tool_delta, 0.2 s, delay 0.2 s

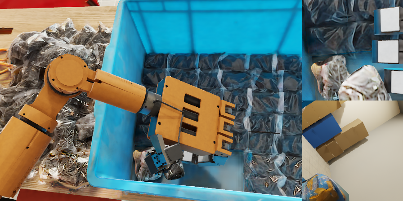R 338 635 -124, 14 37 92, -98 -4 17, 114, tips -129 -30 147, -226 -162 112, -204 -195 108, -175 -220 96. L -73 646 113, -67 74 -9, 57 59 57, 41, tips -132 60 128, -145 115 122, -110 133 126, -84 156 115. Camera 758, -16 92 36, 98 17 0

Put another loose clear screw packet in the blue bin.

R502501500500500500500i500500500m501501501r500500500 L491514515500501501498t500499500i500500499r500500500
